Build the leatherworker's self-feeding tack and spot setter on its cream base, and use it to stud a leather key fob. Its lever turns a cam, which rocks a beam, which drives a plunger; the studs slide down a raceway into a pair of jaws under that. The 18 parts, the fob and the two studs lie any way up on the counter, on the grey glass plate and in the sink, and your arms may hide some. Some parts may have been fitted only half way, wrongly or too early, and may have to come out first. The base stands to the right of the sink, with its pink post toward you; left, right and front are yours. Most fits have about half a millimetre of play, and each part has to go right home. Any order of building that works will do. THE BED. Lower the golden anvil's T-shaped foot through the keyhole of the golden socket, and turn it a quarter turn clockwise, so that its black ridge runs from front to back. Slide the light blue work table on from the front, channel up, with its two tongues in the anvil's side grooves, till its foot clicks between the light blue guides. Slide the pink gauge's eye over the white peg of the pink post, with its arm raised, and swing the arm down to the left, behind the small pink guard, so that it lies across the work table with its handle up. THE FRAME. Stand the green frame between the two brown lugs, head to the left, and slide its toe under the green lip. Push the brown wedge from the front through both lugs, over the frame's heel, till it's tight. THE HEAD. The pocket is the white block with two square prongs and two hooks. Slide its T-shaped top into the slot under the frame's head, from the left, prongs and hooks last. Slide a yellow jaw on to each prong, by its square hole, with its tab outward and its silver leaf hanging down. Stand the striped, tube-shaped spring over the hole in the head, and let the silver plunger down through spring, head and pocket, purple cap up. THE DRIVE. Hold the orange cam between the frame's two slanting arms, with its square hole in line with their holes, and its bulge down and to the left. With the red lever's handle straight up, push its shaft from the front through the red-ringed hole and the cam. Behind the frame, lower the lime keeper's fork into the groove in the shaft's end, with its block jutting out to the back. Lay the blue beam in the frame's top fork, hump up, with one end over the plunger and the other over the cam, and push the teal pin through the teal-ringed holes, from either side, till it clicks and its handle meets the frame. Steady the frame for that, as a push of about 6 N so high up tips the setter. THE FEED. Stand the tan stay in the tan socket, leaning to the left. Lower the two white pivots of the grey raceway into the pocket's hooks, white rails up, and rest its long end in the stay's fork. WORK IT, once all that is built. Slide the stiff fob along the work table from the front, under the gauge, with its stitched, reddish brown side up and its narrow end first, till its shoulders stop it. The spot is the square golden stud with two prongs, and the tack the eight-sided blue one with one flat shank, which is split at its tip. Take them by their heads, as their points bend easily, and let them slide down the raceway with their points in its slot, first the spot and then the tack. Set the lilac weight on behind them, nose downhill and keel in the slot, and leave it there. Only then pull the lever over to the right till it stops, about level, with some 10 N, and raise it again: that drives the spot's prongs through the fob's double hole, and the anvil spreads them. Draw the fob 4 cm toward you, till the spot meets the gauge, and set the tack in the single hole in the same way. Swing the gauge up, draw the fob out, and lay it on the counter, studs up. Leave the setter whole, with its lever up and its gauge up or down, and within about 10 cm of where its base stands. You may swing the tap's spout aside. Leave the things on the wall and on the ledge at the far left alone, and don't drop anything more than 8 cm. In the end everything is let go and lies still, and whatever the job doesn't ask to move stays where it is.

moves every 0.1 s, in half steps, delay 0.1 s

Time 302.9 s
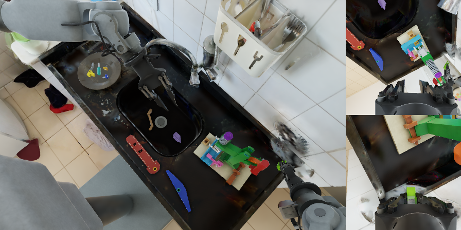C570 R602699274516584553457458580018e540594169 L501653312552568449585462537033e372603355

R501458513492524524490
R497458506493524525490e500468535
R493458504493524525490
R496460498489524524490
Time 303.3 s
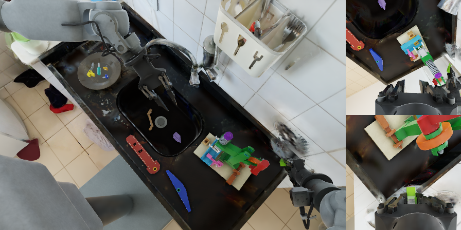C570 R601692276508589546481456588017e541589176 L501654312553568449585462537033e372603355

R493462501491524525490
R493462501491524525490
R493462498491524525490
R493462498492526524490e503504521
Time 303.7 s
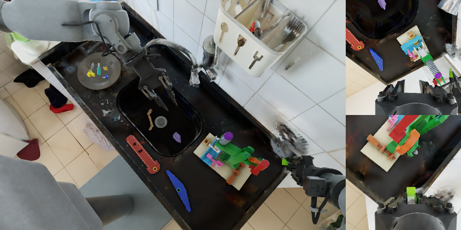C570 R598685275497592538505462592017e540585182 L501654312552568449585462537033e372603355

R494462500492526524490e504510519
R489464502493526528490
R490466501492526527490
R490466504493526525490
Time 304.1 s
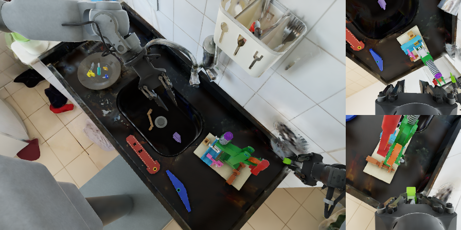C570 R595677274486593534529471591017e541585187 L501654312553568449585462537033e372603355

R481466509492526527490
R475468515492524527490
R462470521492522524490
R457474521494520520490
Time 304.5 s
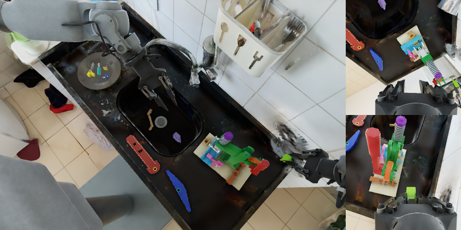C570 R590671276474591532550484585017e541586193 L501654312553568449585462537033e372603355

R460478518497516517490
R466480507497512514490
R473486498497508511490e493480498
R479488495497508508490e492476497
